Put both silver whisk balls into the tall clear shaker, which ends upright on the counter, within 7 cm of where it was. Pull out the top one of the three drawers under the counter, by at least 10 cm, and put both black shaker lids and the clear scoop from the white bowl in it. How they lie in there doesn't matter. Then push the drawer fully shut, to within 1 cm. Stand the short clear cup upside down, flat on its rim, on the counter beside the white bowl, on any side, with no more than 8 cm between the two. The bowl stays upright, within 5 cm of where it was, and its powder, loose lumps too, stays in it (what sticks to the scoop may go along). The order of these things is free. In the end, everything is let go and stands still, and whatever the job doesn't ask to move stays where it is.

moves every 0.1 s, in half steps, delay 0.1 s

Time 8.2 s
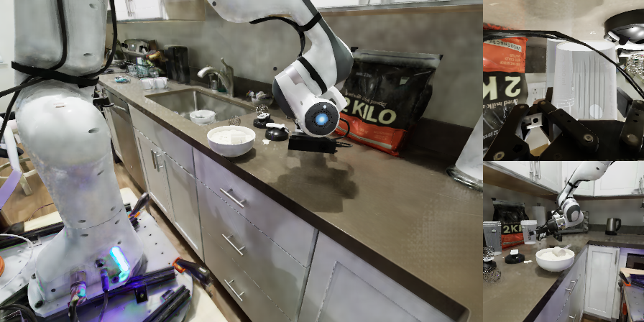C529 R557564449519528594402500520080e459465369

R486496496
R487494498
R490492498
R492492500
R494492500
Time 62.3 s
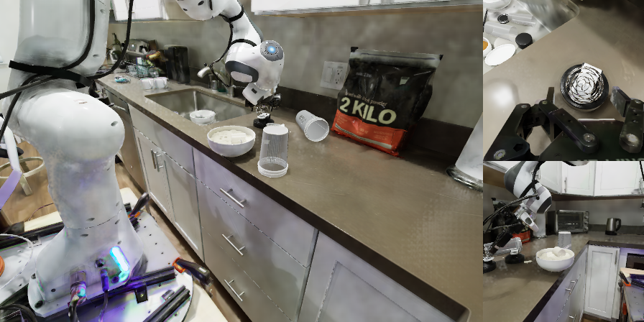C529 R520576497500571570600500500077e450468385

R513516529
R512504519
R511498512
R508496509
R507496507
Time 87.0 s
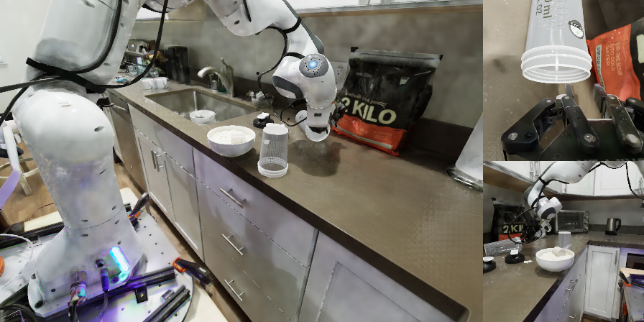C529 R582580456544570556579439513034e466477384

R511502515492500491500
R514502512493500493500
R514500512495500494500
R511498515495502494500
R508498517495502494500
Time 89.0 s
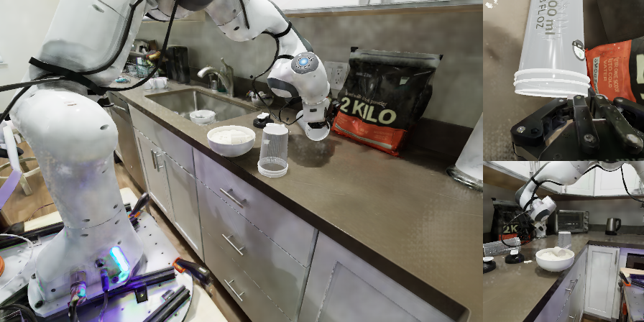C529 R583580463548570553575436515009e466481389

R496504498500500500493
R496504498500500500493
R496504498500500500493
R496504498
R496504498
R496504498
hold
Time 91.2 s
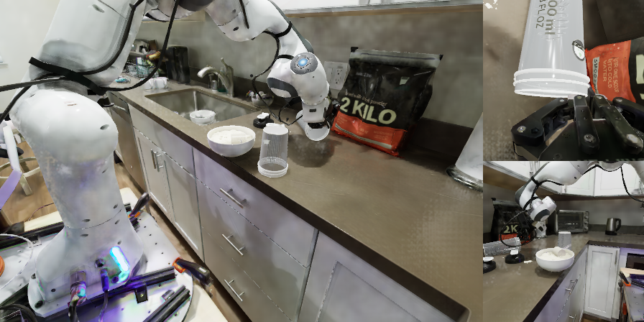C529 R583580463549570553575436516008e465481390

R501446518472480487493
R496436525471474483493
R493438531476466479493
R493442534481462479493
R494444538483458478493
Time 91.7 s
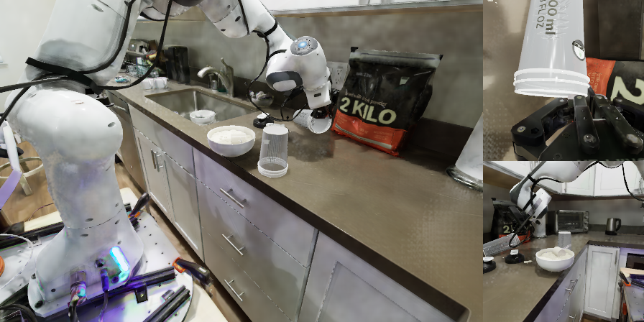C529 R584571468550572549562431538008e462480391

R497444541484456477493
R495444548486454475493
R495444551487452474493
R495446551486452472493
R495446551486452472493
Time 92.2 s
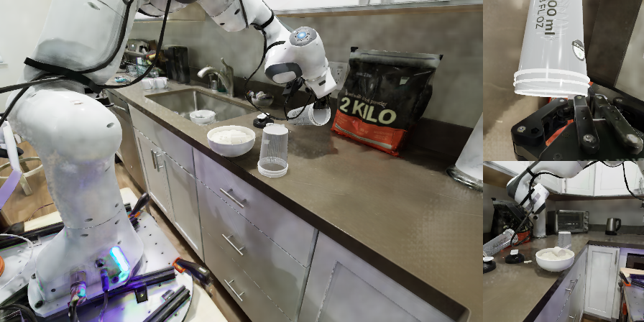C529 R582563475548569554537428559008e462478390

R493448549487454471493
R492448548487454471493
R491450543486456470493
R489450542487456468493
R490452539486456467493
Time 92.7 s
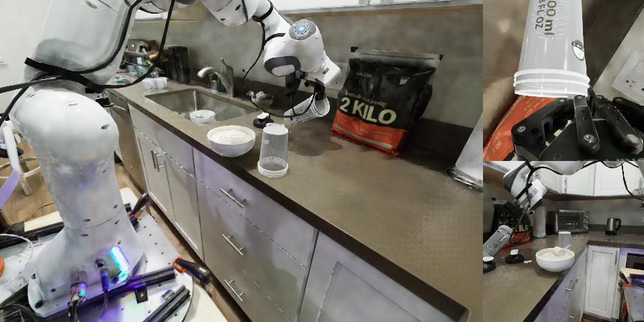C529 R580556485546565561503431572008e462477388

R490454536486458467493
R490456531488458465493
R491456529486460464493
R493460522486462464493
R495462521488462463493
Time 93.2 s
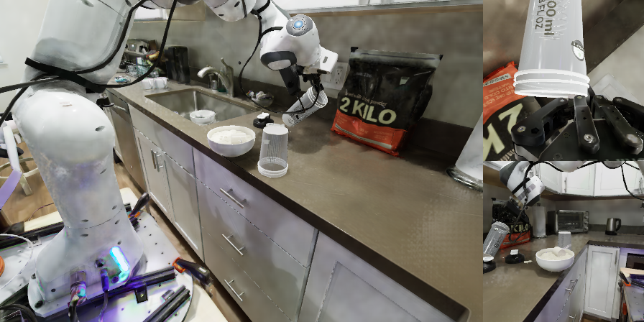C529 R575551492542561567468441574008e463476387

R495464518486464461493
R496468514488464460493
R497470511488466460493
R497474508488468460493
R497478506488470460493
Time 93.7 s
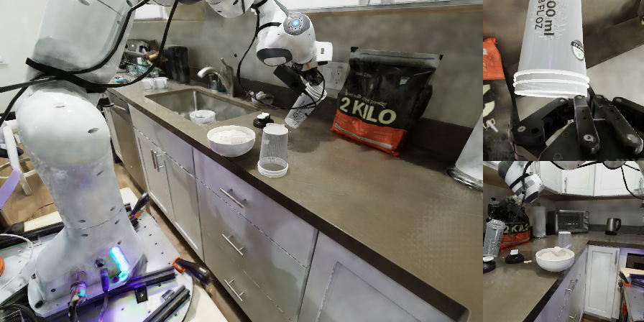C529 R570547498539558572437460567008e463476385

R496482504486470458493
R496486501486470458493
R496490501488472460493
R499494499488474463493
R500498497492478467493
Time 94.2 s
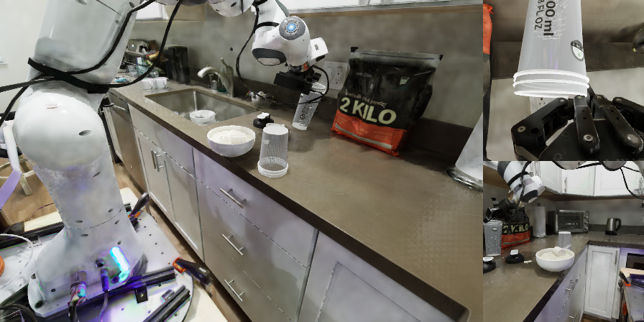C529 R565548500537555574416486553008e465475383

R507494496494486476493
R513496496498492483493
R516498497499496487493
R516500497499496490493
R519504497499498490493
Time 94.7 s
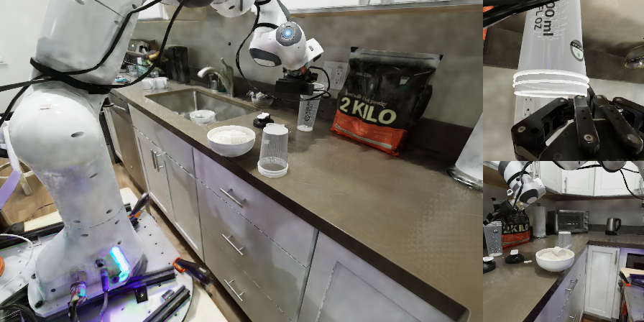C529 R563550501536554576409501542008e466475382

R520504495499500493493
R522502494
R524502494
R526502493
R526502493503506500493
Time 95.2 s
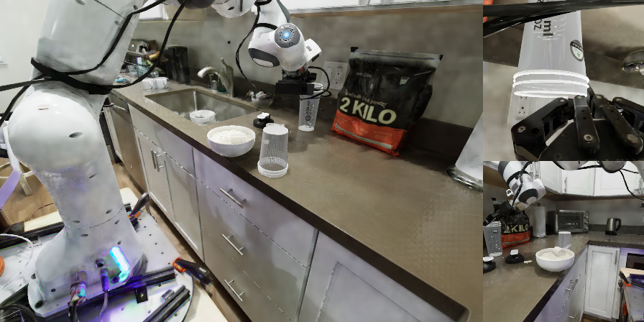C529 R562550501536554576408506539008e466476382

R526502493503506500493
R520502495
R514502498501502501526
R507502502500500500526
R501500504500500500525
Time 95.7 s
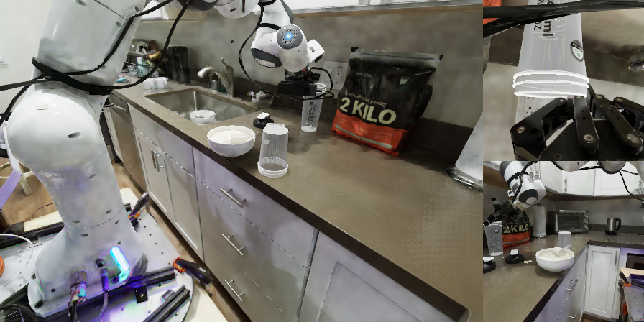C529 R565551499538553576409505542014e467476382

R498492507501498499514
R497484508501498499505
R497482508
R495484507
R494488505
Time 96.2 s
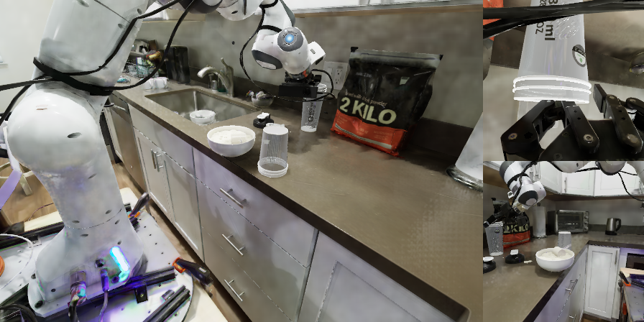C529 R566552500538553576409505542034e468477382

R494492503
R496494498
R497496497
R497496497
R497496497
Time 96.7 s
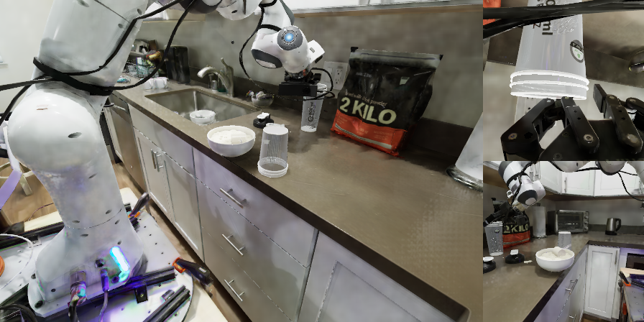C529 R565551500538553576409506541034e468477382

R497498497
R497500497
R497502497
R497502497
R497502497
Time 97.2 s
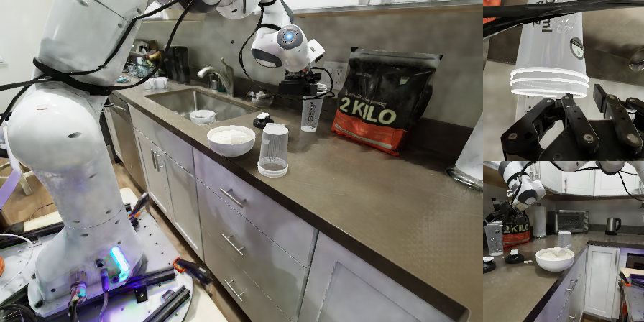C529 R565550501538553576409505542034e468477382

R496502496
R494502497
R496502498
hold
hold
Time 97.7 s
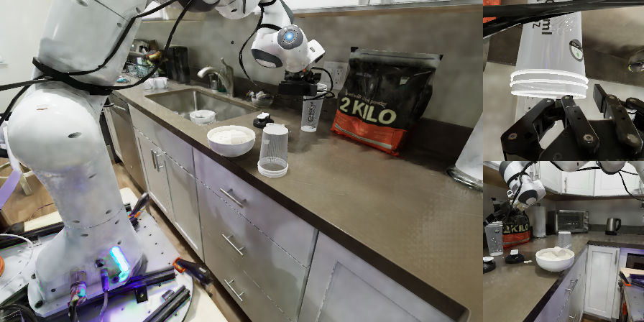C529 R565550500538553576409505541034e467476382

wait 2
R494470484
R485438468
R482432441
R477438418
R477454403
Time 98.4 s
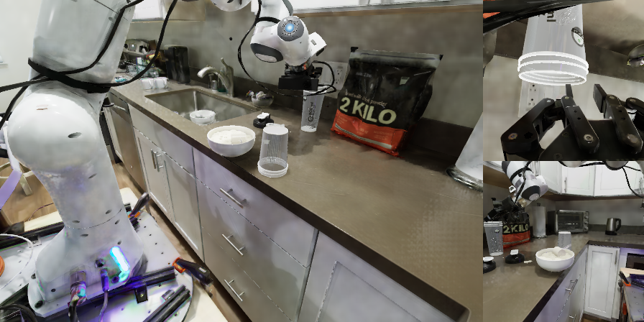C529 R564544496538552576409506542034e464472379

R480476421
R464490425490496504500
R448498428479492503500
R446500438477492505500
R431502444469492507500
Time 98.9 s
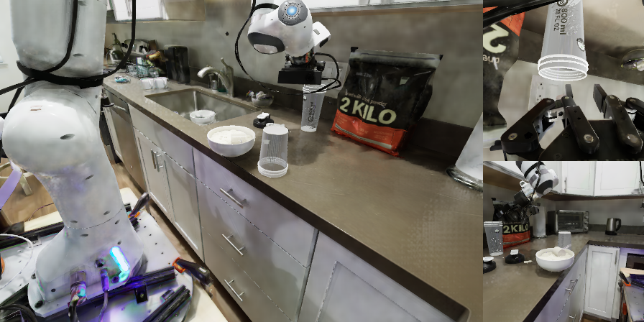C529 R561539482536557574409506540034e455464371

R417502453459490508500
R407506457451488509500
R401504460450488510500
R403502458450488510500
R407500457450488507500
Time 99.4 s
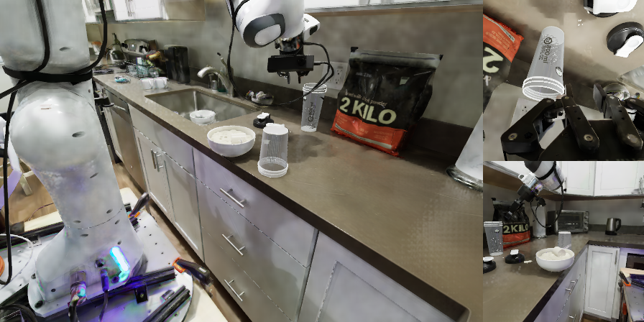C529 R546541473526578556405510530034e445458365

R410500460452486503500
R410500463455486501500
R430498477466488498500
R430496480469488496500
R427496479469486493500
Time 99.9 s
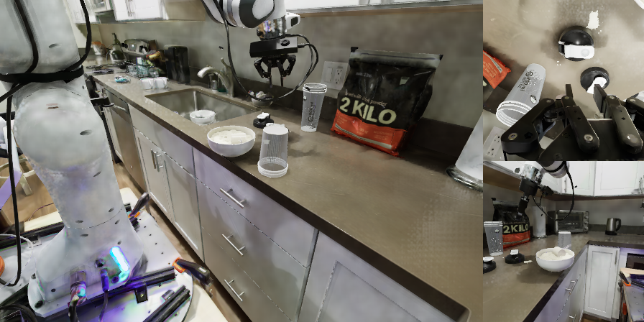C529 R529543464519593531403514520034e436455360

R430496482471486491500
R423494483471484489500
R419494482472484487500
R419494482472484487500
R415494480472482484500
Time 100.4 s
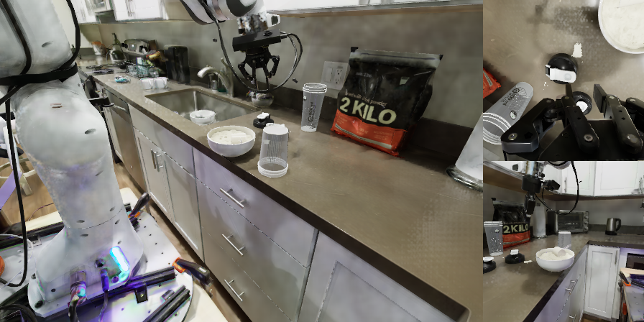C529 R516545456521597512403520509034e430453357

R412494480473482482500
R413494482473482482500
R410494481473480482500
R412494480473480482500
R413494482475480482500
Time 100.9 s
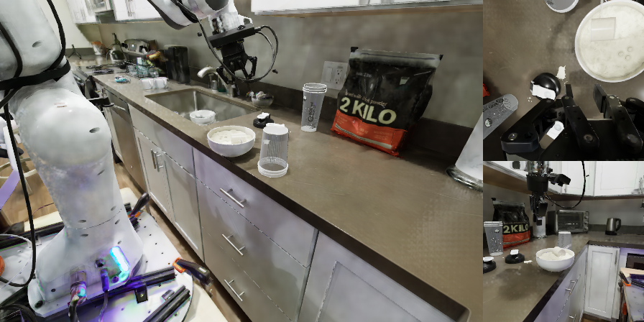C529 R500546449530595494405529495034e422452353

R412494480475480482500
R410494481474480480500
R412492483474480483500
R410494484474478483500
R410494484474478483500
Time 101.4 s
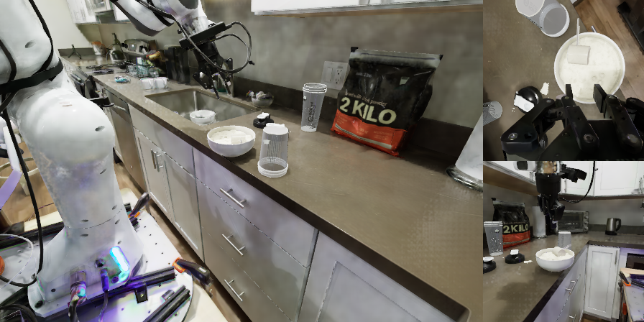C529 R484547441540589478409536480034e414453349

R412496486475478482500
R413504484475478482500
R414510483477478480500
R413516482477478480500
R435512494484482485500
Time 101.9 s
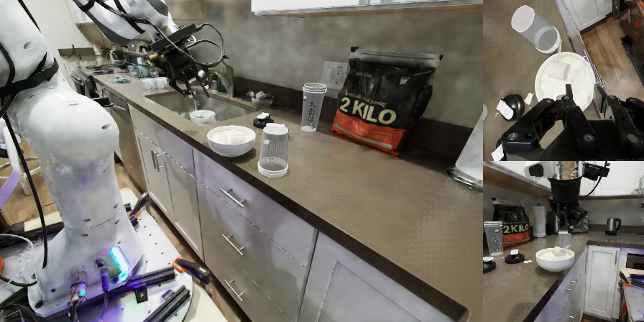C529 R468549433552579466416541465034e409453346

R442522493488482487500
R447534492489482485500
R441546483488482484500
R447540492491484487500
R458552495495484488500
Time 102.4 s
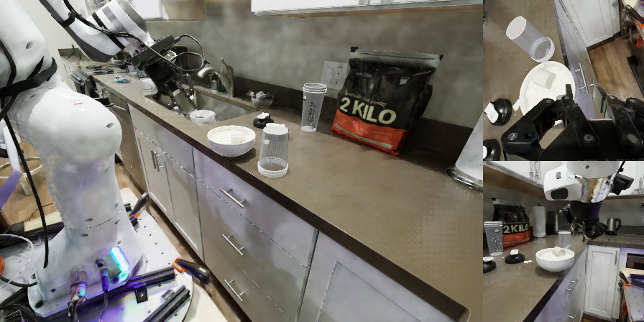C529 R459556425562568462423545455034e407453345

R469564498499486487500
R473580497502486487500
R473574509503488492500
R477580510506488495500
R482586513510488496500
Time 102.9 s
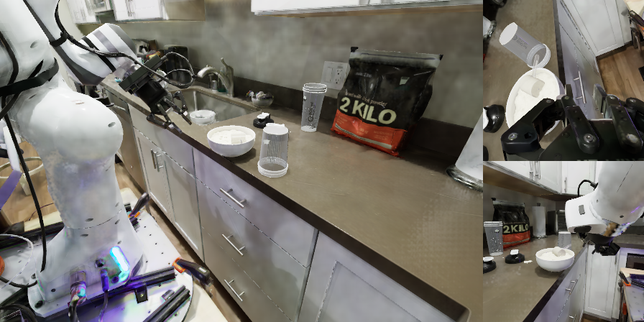C529 R457566417571559462430552451034e407454347

R487596512513488496500
R485584516510488499500
R488588516511488501500
R493594519513490499500
R495604518513490499500
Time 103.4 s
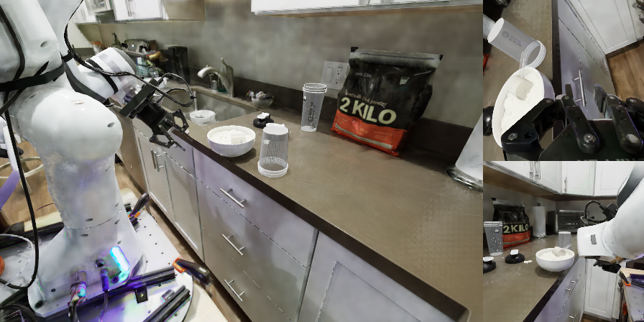C529 R459579413577554467437560451034e412454355

R489592521510492502500
R489598521510492505510
R493602525511494503510
R500608524513494502507
R496596522508496503500
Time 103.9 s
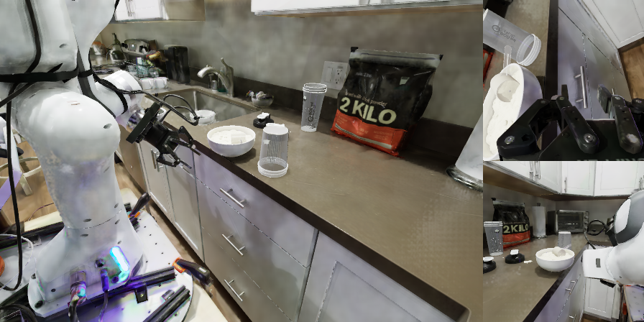C529 R464592410583550474444568453045e422456368

R500598521508498503511
R504596526510498502511
R508594530508498500508
R504590531508498500500
R493574534506498503500
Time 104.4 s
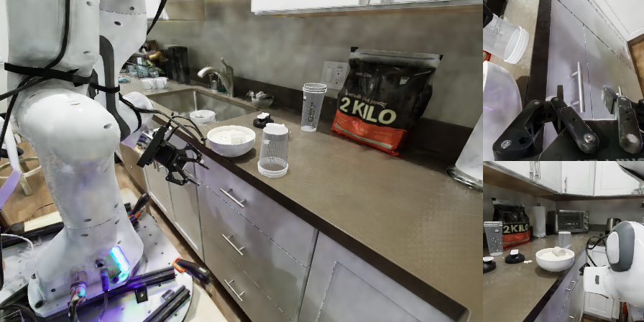C529 R471605408586546478449574456056e436463383

R488564535506498503506
R487556536504498504506
R488550538506498503505
R488548535504498504500
R487544533504498504500
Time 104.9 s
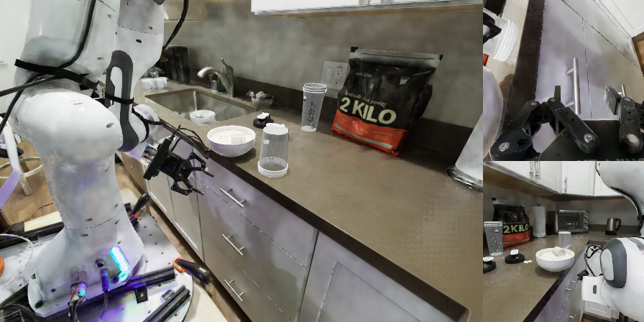C529 R474613408587544479451576457062e442470391

R486542532504498504500
R486542532504498504500
R486542532503498506500
R484538530503498506500
R482534530503500506500
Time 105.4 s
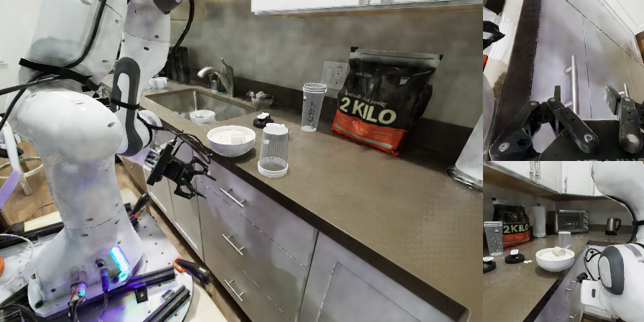C529 R476616408588543481453578458062e445473395

R479528530501500507500
R477526531501498507500
R477524531501498507500
R477524531501498507500
R479522527501500507500
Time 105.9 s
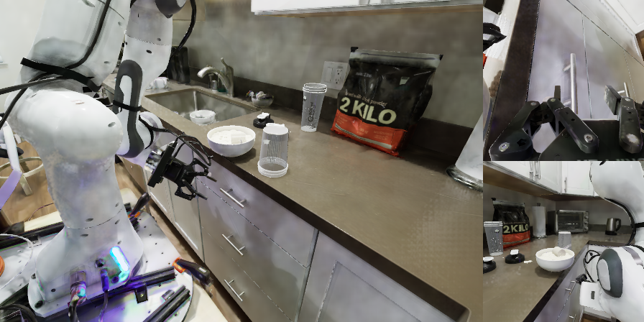C529 R475617409588543481453578458062e446475396

R484518518500500506500
R490512509
R493504501
hold
R500496497
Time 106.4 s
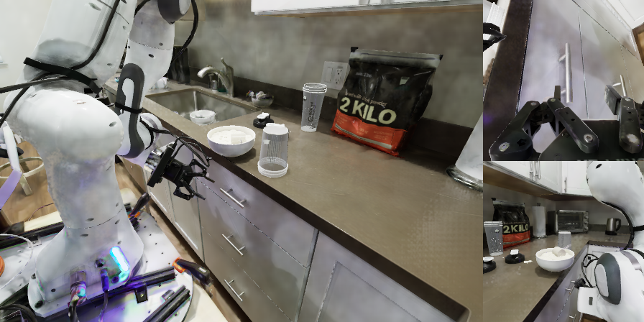C529 R473620412587545481451577459062e446477399

R500496497
R502496496
R502496496
R502496496
R502494496
R502494496
R502494496
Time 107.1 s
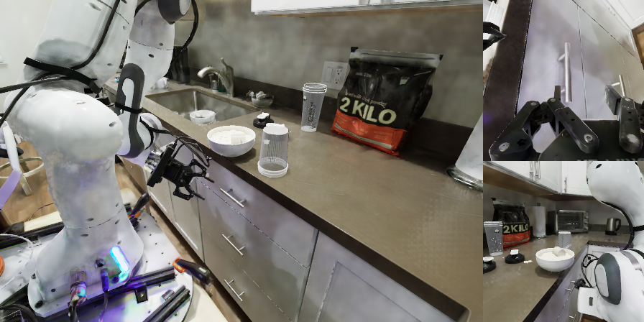C529 R473621412587546481451576458062e446477399

R500494497
R500494497
R500496500
hold
hold
